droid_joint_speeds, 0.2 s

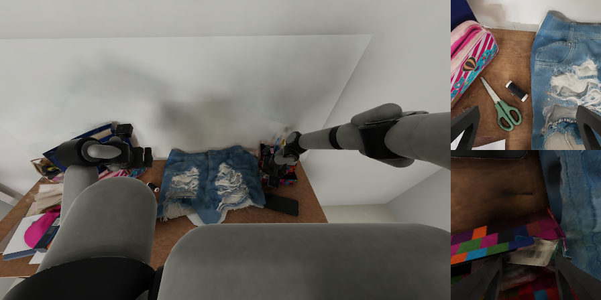R joints -59 17 -96 -46 -43 -30 -22, 504 -145 42, 10 10 -99, 25 96 13, 47. L joints 17 31 41 -140 64 90 20, 433 375 236, 58 8 -81, 13 -99 -1, 89. Torso joints 704. Base. Camera 62 60 674, 69 0 -72, 0 -100 -1

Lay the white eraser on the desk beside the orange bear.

[0.00, 0.00, 0.00, 0.00, 0.00, 0.00, 0.01, 0.96, 0.00, 0.00, 0.00, 0.00, 0.00, 0.00, 0.00, 0.01, 0.000, 0.000, 0.000, 0.00]
